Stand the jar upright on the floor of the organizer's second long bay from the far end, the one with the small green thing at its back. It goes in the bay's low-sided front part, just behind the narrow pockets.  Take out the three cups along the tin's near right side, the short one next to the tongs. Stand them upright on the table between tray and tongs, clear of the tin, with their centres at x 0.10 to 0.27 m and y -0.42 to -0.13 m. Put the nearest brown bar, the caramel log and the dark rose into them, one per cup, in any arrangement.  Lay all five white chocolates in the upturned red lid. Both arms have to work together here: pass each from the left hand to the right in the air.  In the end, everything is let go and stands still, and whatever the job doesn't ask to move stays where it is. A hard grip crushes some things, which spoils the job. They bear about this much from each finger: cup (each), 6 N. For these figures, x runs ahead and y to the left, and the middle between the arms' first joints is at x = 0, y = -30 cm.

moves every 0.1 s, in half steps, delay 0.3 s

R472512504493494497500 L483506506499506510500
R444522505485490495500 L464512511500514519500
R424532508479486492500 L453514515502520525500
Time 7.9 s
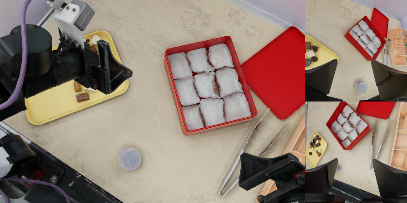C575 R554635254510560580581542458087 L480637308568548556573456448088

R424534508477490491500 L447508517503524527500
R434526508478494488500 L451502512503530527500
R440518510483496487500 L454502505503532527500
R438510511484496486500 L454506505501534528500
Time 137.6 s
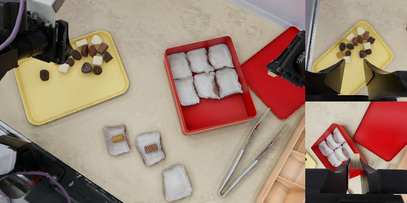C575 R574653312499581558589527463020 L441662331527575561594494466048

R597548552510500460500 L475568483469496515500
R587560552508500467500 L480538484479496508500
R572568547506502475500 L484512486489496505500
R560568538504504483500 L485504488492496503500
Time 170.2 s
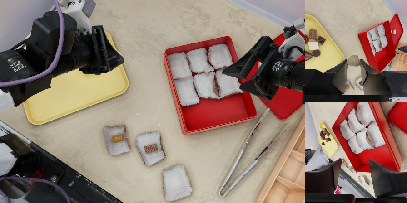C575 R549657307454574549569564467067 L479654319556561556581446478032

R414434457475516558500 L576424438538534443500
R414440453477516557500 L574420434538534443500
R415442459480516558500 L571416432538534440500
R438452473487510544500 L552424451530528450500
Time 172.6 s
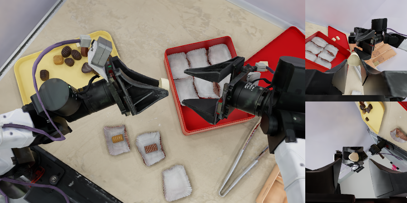C575 R518638295421540547499575434067 L506634294592490537521434428032

L499486491506504494500
L500494496
hold
hold
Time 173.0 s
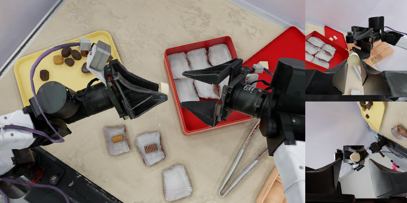C575 R517637293420538546498575434067 L506634292594487533517435426032

hold
hold
hold
hold
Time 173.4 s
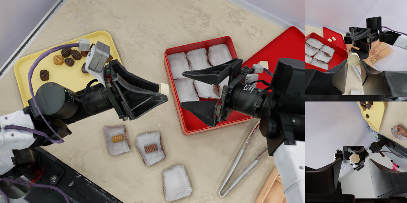C575 R517637293420538546498575434067 L506633291594485532515436425032

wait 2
L518510505
L530514510
L538516512
L537498514
L535468514505496490500
L533454515508496486500
L530456514508496486500
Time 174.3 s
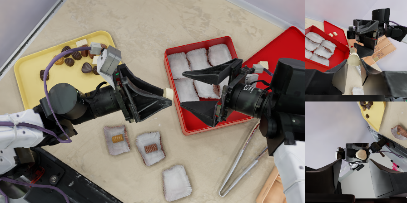C575 R517637293420538546498575434067 L509641291595492531518434427032

L526466515505496490500
L526470515505496490500
L526468515505496490500
L526466515505496490500
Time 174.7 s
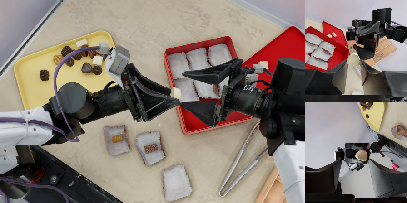C575 R517637293420538546498575434067 L513640291595490530517435426032

L519466512504496491500
L514466510504496491500
L511468510505496492500
L509470511505496492500
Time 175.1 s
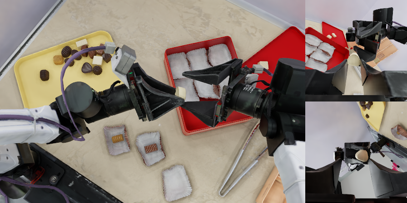C575 R517637293420538546498575434067 L515640292595490530517435426032

L509470511505496492500
L509470511502496492500
L508474509503496493500
L506484506
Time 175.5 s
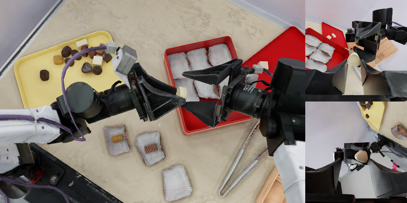C575 R517637293420538545498575434067 L516640292595489531517436425032

L502496503
hold
hold
hold
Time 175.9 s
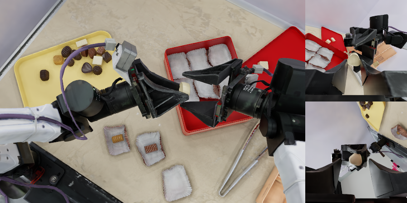C575 R517637293420538545498575434067 L517636293594486532516436425032

hold
hold
R500500500500500500460
R500500500500500500460
R498502501500500500469
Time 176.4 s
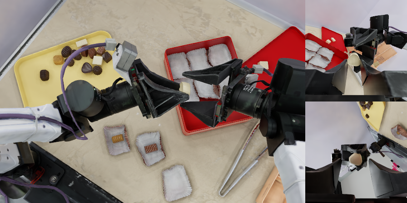C575 R517637293420538545498575434067 L517636293594486532516436425032

R498500501500500500493
R500500500500502500493
R500500500500502500493
hold
